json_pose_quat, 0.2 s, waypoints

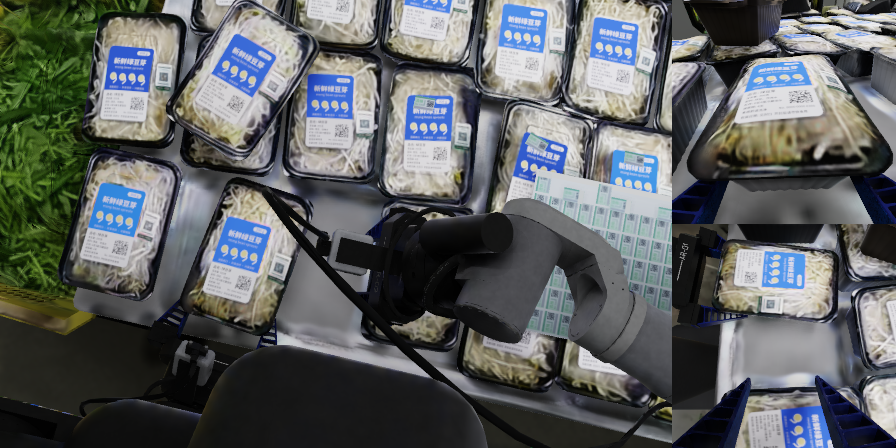R 271 -14 123, -1 54 -84, 100 3 1, 66. L 204 138 25, 96 -10 -25, -10 -99 0, 103. Camera 143 -12 1122, 17 4 -98, 21 -98 0
{"right": {"position": [0.271, -0.014, 0.123], "rotation": [0.197, -0.668, -0.690, -0.197], "gripper": 0.066}, "left": {"position": [0.204, 0.138, 0.025], "rotation": [0.033, 0.790, -0.039, 0.610], "gripper": 0.103}}

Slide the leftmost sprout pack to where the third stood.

{"right": {"position": [0.271, -0.009, 0.122], "rotation": [0.197, -0.669, -0.690, -0.196]}, "left": {"position": [0.195, 0.138, 0.024], "rotation": [0.033, 0.792, -0.042, 0.608]}}
